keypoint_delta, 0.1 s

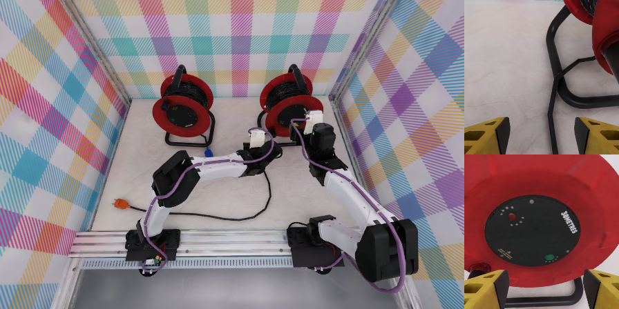R 265 634 498, 0 33 94, 100 -6 2, 58. L 95 746 485, 8 53 84, 100 -7 -5, 50. Camera 858, -1 86 50, 100 1 0

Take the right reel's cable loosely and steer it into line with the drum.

R506526479490481502481486509 L525538498476514499484503493
